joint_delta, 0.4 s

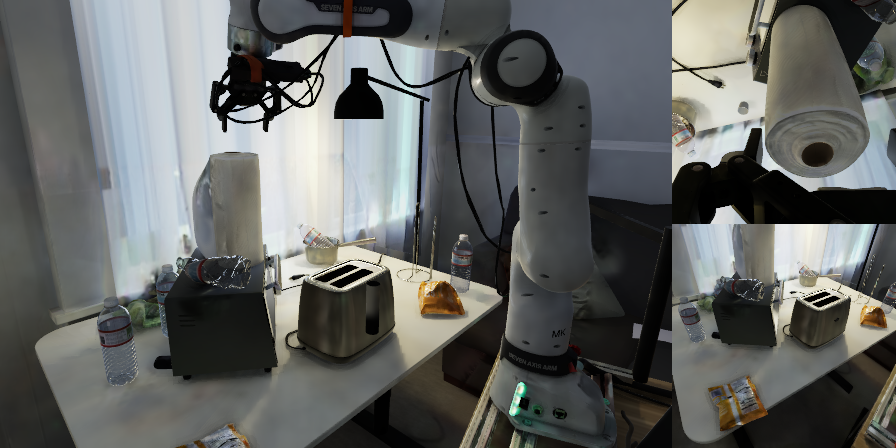R joints 16 4 7 -80 -20 98 53, 616 159 542, 36 -19 -91, 48 88 0, 88. Camera -53 797 567, 53 -80 -26, -83 -55 0

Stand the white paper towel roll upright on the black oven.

R500504501506497497499499
